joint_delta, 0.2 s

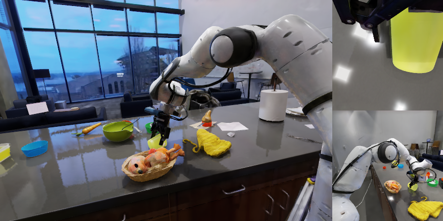R joints 3 39 -10 -92 39 124 68, 693 21 30, 4 44 -90, -99 12 2, 88. Camera 37 500 424, 73 -63 -26, -66 -75 -6

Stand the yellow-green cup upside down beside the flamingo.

R602473433462379559620500
